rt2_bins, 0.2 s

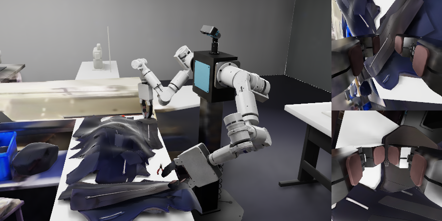R 330 -445 11, -3 11 -99, -26 96 11, 14. L 542 605 127, 38 -68 -63, -35 52 -78, 43. Camera 943 1677 879, -32 -88 -34, -94 34 0

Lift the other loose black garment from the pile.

0 128 128 128 128 127 127 221 126 131 132 128 128 128 138
